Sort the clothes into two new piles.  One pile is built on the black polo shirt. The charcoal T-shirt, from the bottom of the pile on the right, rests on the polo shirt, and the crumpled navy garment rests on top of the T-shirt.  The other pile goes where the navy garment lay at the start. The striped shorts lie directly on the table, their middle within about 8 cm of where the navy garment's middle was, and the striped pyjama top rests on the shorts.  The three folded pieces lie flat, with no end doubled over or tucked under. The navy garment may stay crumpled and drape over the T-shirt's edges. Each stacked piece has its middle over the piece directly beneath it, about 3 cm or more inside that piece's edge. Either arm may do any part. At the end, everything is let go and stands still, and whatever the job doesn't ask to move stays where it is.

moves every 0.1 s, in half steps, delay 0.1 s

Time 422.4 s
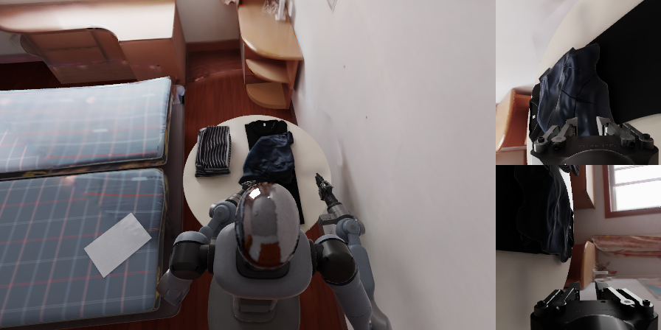C561 R580773389474523594499403524021e600753228 L507783383540560569498576435028e427778266

hold
hold
hold
hold
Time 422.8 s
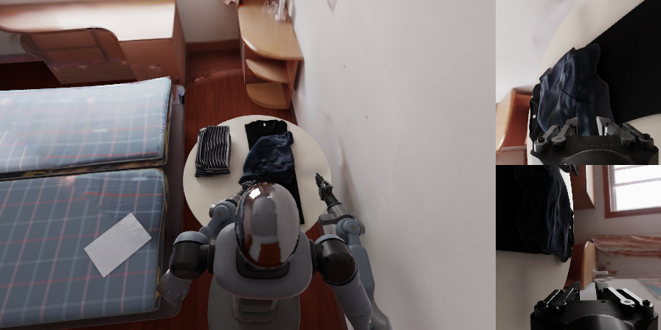C561 R580773389474523594499403524021e600753228 L507783383540560569498576435028e427778266

hold
hold
hold
hold
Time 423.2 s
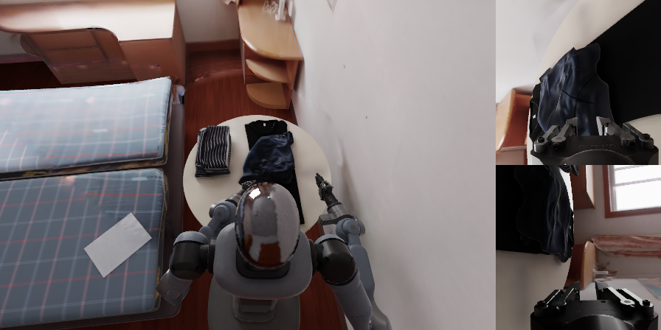C561 R580773389474523594499403524021e600753228 L507783383540560569498576435028e427778266

hold
hold
hold
hold
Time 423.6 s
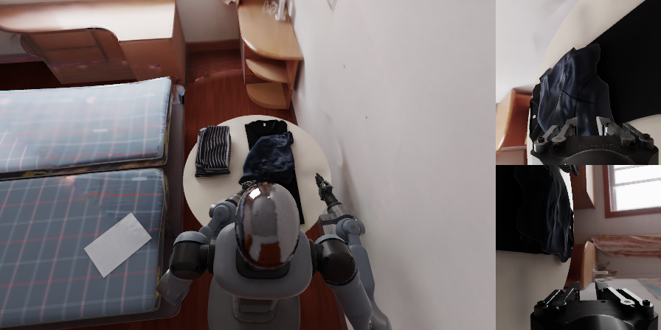C561 R580773389474523594499403524021e600753228 L507783383540560569498576435028e427778266

done
